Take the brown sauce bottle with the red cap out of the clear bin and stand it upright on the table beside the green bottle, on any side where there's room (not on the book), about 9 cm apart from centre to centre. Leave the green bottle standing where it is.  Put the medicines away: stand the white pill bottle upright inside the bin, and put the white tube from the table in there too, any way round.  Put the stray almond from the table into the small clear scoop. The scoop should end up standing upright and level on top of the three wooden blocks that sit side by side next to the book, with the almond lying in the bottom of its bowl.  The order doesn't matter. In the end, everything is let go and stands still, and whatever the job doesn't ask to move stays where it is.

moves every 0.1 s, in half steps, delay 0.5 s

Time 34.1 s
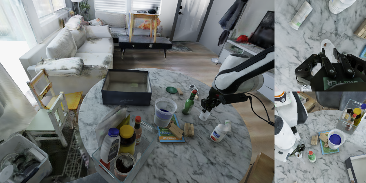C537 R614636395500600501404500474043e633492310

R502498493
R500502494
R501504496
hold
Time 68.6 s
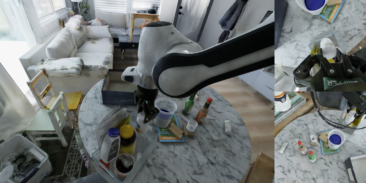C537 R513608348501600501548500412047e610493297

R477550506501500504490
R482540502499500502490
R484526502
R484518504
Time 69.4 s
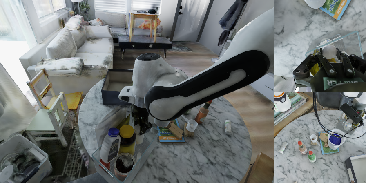C537 R512627349501600499548499412047e603501303

R486510503501500504514
R490508502500500502509
R494506500500500502509
hold
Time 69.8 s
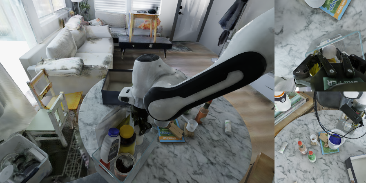C537 R511627349501600499548499412047e602501304

hold
hold
hold
hold
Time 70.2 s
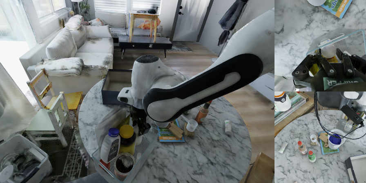C537 R510629349500600500548500412056e601502304

R502488500500500498500
R502476500501498498500
R504444499503496495500
R507414496504496491500
R524372498507492486500
R539340500510490481500
R576344506513486478500
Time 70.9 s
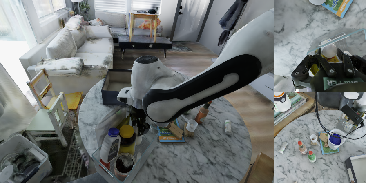C537 R509628350499600500548501413056e601502304

R606362510514482476500
R648412516516480473500
R680458518515480471500
R703504519515482471500
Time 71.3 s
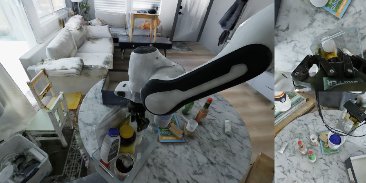C537 R508616350503600502550501413056e604498300

R713532516514482474500
R712544515514482476500
R705546512515480480500
R703544511516480482500
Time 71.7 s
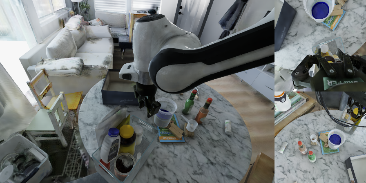C537 R521599353512599510556502417056e612491294

R700542509516480483500
R698540508516480483500
R696540508516482483500
R694540507517482485500
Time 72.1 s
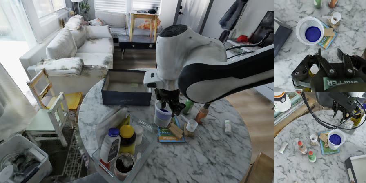C537 R549605358524595518561499421056e622486288

R691540505517484485500
R689542504519484487500
R686542502519486487500
R682544501517486487500
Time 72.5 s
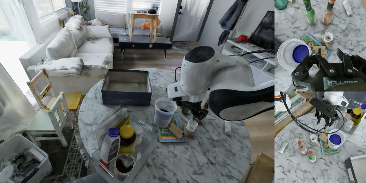C537 R575613362532591527567499426056e630483284

R678546502517486487500
R661546501516486490500
R645548501515488492500
R613550496511490493500
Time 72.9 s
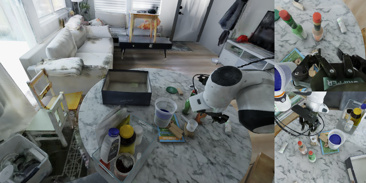C537 R603620366537585538573499432056e636482282

R588552496509492496500
R552548493505494497500
R529544491
R512532491
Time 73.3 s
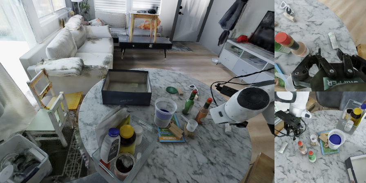C537 R628626369540578549578500437056e639482284

R505518497
R504508501
R502504501
R502502501
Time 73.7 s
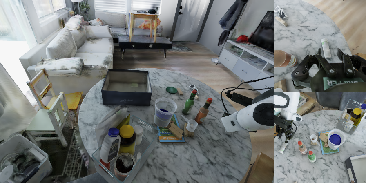C537 R639632369541574553580500439056e640482288

R504504499
R504504499
R503504497
hold
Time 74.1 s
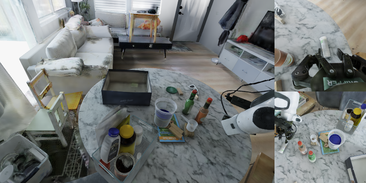C537 R640634369541575553580500439056e639483291

hold
hold
hold
hold
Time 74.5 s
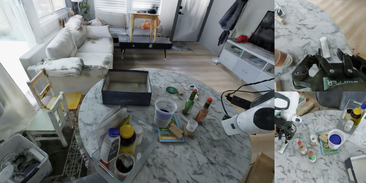C537 R640634369540574553580500440056e639483291

hold
R500508500
R500516500
R500536498
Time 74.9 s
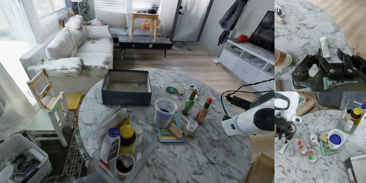C537 R640635369540574553580500440056e638483292

R498554500
R499560502500502500500
R498562507
R498552509
R499542511
R499526511
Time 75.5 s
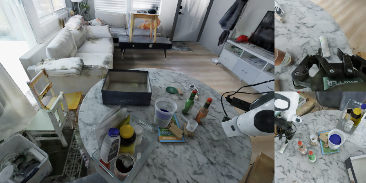C537 R640638368539575554580501440056e637485295

R499512511
R498504509
R498498509
R498498509
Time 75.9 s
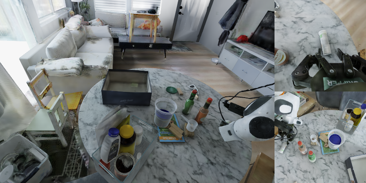C537 R640645367540575553579501439056e634488302

R498498509
R498498507501500498460
R497500503501500498460
R498500500501500498460
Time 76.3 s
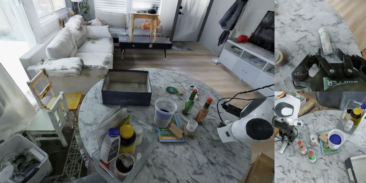C537 R640647368540576552579500439056e633489305

R500502498500500498460
R501502498500502500467
R501502498498502500469
R501502498498502500470
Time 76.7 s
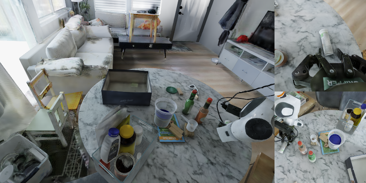C537 R640647369540575553580501439043e632489305

R501502498498502500470
hold
hold
hold
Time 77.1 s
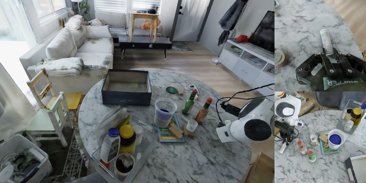C537 R639647369540574554580500440031e632490306

hold
R500490498
R497480497
R477458491493506504490
R456436488490512509490
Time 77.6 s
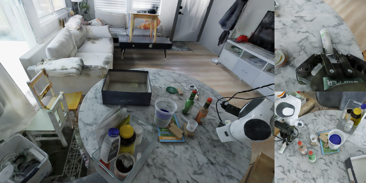C537 R639647369541574553579501439031e632490306

R415414482484522518490
R385398479484530525490
R359394474481538532490
R345394467480542536490
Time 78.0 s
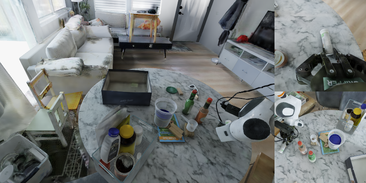C537 R639647368542575551578500437031e632489304

R335398461479546540490
R333400458479550540490
R332402456482552542490
R334404455484552541490
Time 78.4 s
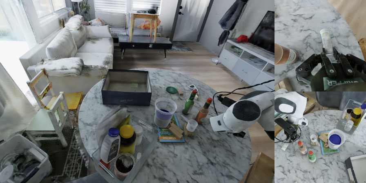C537 R626638366542583536565500424031e634485295

R341408458487552540490
R352412461489552540490
R354414463494552541490
R354414463496554540490
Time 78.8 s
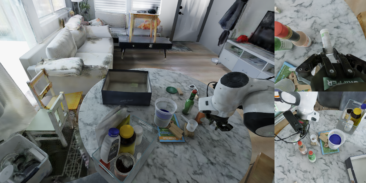C537 R601627361529594517543504410031e635482285

R353414459500556541490
R350414460503558543490
R348416462509558543490
R348418462511558543490
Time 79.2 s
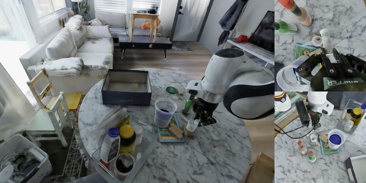C537 R575615355508599506516505401031e635481280

R351422464515558542490
R354426463516556539490
R368440469517552535490
R381456477518548531490
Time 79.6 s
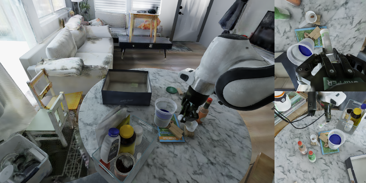C537 R550604350487599507485506401031e635481277

R406490489516538523490
R425516498513530517490
R454530505509518510490
R474532511506510507490
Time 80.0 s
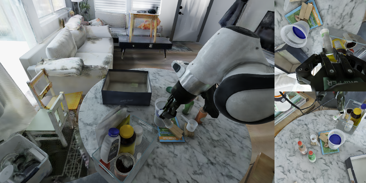C537 R527593344470593521457506410030e633481275

R487520514503504503490
R495506512
R498496509
R499490504
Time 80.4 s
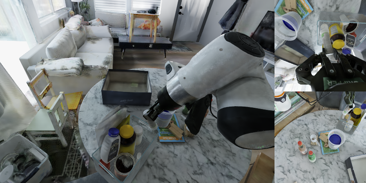C537 R515593341465588533441507419030e629482277

R499490504
R501492504
R503494503
R505496503
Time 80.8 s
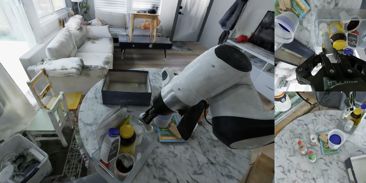C537 R513597342464587533439505421030e626483281

R505496503
R504496501
R502496500
R504496499
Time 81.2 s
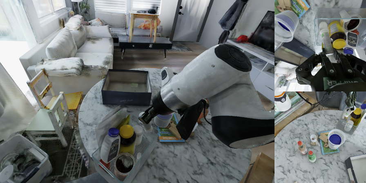C537 R513596342464587534440506421030e626483281

R504498499
R504498499
R504500499
R504502499
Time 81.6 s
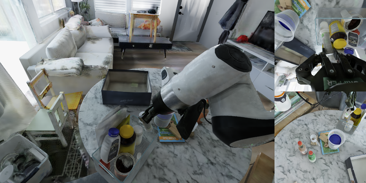C537 R513596342464587534440506420030e626483281

R504502499
R504502499
hold
hold
hold
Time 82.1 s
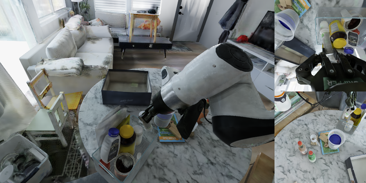C537 R513596342464587535440507420030e626483281

R499510496
R499520494500502500490
R500546492498504499490
R500570492494506500490
R500592494491508498490
R501604496489508497490
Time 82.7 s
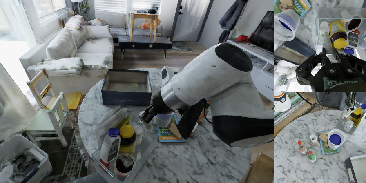C537 R513596342464587535440507421030e626483281

R497608497489508497490
R489606497489508497490
R482602494489508499490
R480602495489508499490
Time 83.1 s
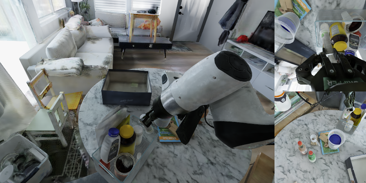C537 R515602341467587536437508423030e625484284

R478590493490504501490
R478578493490502502490
R481564497492500502490
R483552498494500501490
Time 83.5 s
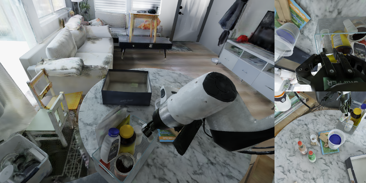C537 R517615340471589535433508426030e620487291

R481538499
R481526497
R481518497
R483516496
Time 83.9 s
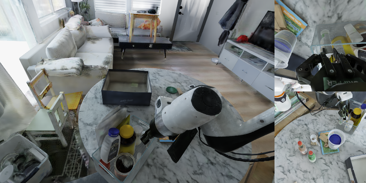C537 R518626340474590534431507428030e614491296

R484516496
R484516496
R486516495
R489512497
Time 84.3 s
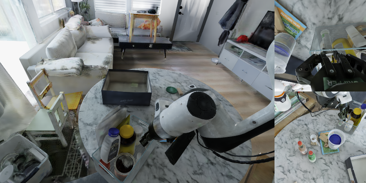C537 R517628340474591533431507428030e612493298

R493506498
hold
hold
R502496500
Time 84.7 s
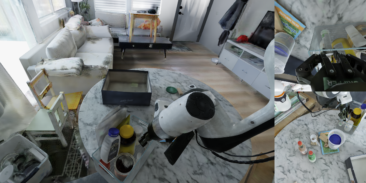C537 R516629340474591533431506428030e611493299

R502496500
R504496499
R504496499
R504496499
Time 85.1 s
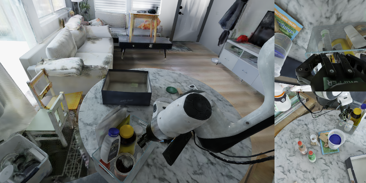C537 R515631340473591531431504427030e610494300

R504496499
R504496499
R504496499
R504496499502500500514
R504496499500500500508
R504496499500500500508
R504498499
R506490499
R506482499
R507452496
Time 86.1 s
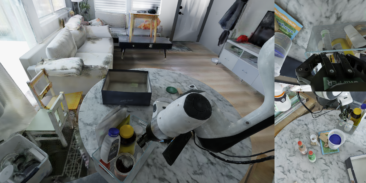C537 R515630340473591532432505427036e610494299

R509426496
R516394490
R528374487
R540366480502498493500
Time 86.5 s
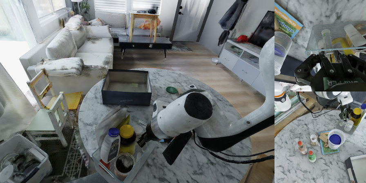C537 R515629340472591532431505427038e611493298

R549368475504498493500
R551388475504498493500
R550408477502498493500
R541438483500498492500
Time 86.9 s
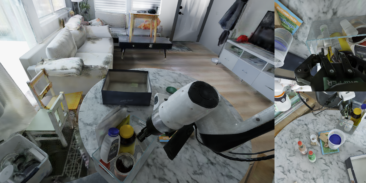C537 R513617339470590530431501428038e617489292

R531462486498498492500
R522484488498498492500
R514500490497496495500
R509508494497496495500
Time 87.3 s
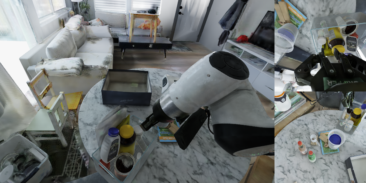C537 R517597337470590532431503428038e627483279

R507510494497498495500
R505508495497498495500
R503506497497498497500
R503504495
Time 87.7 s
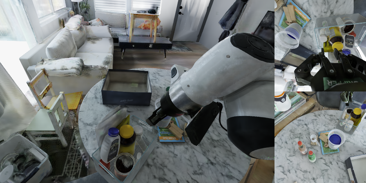C537 R520591335471590534430505428038e632481272

R501504496
R500502498
hold
hold
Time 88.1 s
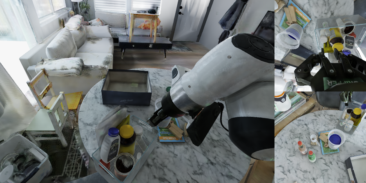C537 R521592335472590533431505428038e633481271

hold
hold
hold
hold
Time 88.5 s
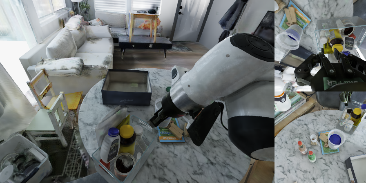C537 R521593335473591532431505427038e633481271

hold
hold
hold
hold
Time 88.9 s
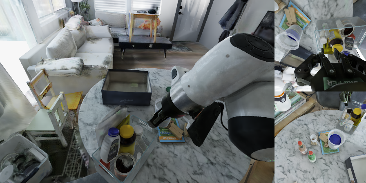C537 R521593334473591532431505427038e633481271

hold
hold
hold
hold
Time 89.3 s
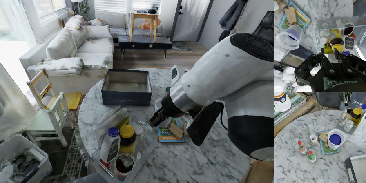C537 R521592335473591532431505427038e633481271

done
